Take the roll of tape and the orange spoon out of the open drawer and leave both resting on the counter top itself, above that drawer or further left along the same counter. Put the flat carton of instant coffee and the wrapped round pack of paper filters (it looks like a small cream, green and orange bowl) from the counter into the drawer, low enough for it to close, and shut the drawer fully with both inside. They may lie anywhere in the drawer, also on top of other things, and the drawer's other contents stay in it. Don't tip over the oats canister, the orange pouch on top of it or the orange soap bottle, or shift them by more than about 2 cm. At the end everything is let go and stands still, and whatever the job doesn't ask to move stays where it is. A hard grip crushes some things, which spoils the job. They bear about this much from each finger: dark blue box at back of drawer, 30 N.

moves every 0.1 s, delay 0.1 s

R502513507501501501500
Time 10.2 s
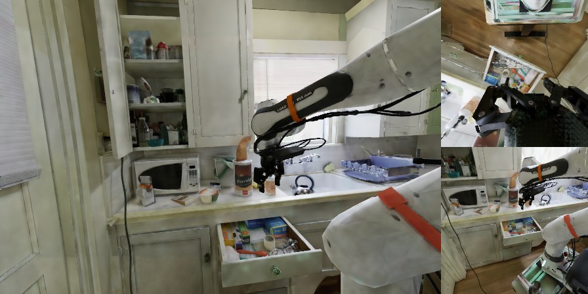C506 R548563401504600508414508449088e597483289

R504527514502503501500
R508548525503505502500
R513564533504508502500
R516574538504510502500
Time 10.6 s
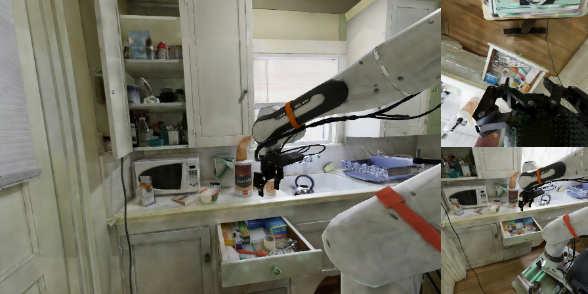C506 R549571405502599510413507451088e595482292

R517578540504511502500
R517579542505511502490
R516579543505511502490
R516579543505510502492
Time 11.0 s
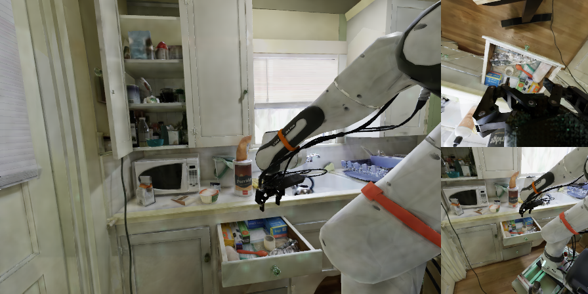C506 R553593416500599516409506460082e588476306

R516580544504510502500
R516581544504510502500
R516582546504511503500
R515580548503510503500
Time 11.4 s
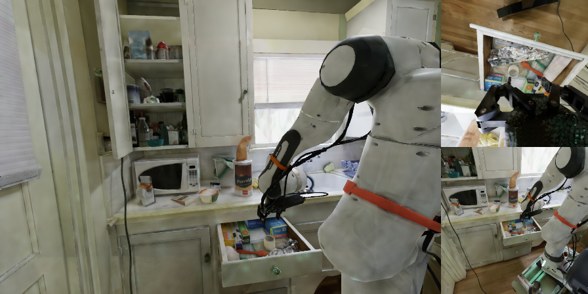C506 R557615427497598521405504469079e578474332

R516579549503508503500
R511568544502505502500
R507559537501503503500
R503538527501502503500
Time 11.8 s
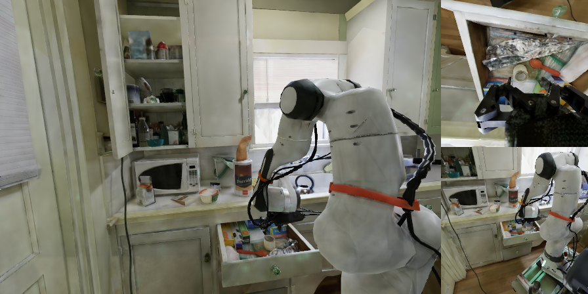C506 R561636437496597524403502478079e570482359

R501520519
R499506513
R497499509
R498496506
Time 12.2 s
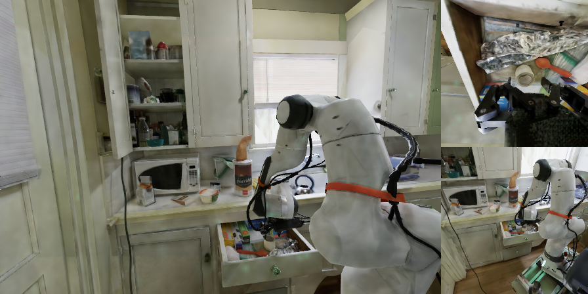C506 R562644441495597524402500479078e572489371

R499496505
R501497504
R502498502
R501499501
